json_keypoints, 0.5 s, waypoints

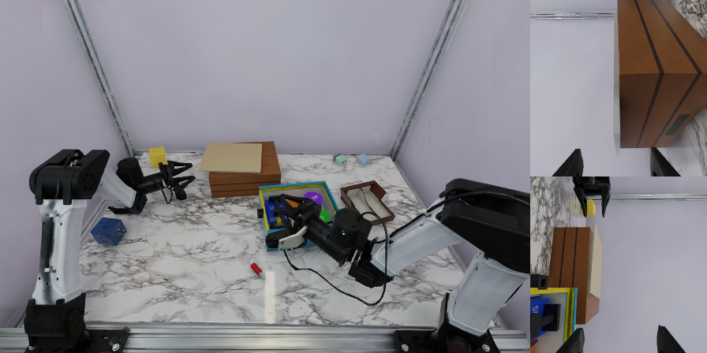R 269 -54 178, 72 70 0, 1 -1 100, 52. L 495 250 104, 47 -88 0, 0 0 -100, 52. Camera -180 1 658, 76 -1 -64, 0 -100 1
{"right": {"points": [182.8, -137.2, 177.3, 268.8, -53.4, 142.0, 269.2, -54.2, 213.5]}, "left": {"points": [438.3, 355.2, 103.5, 495.3, 249.6, 67.4, 495.0, 249.5, 139.8]}}

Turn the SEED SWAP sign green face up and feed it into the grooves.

{"right": {"points": [181.0, -135.2, 172.7, 265.3, -50.0, 135.9, 265.8, -50.0, 208.3]}, "left": {"points": [438.2, 355.2, 103.7, 495.2, 249.7, 67.8, 495.2, 249.6, 139.4]}}
